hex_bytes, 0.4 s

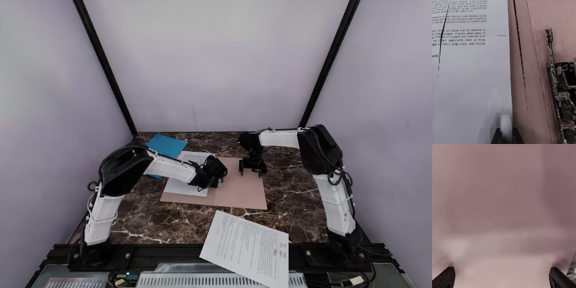R 176 660 525, 0 100 0, 99 0 -12, 85. L -40 657 499, 5 76 65, 99 6 -15, 8. Camera 675, 0 65 76, 100 1 0

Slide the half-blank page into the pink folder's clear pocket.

80D8037FE80180980A1D686B8048607F984F7FFFFF
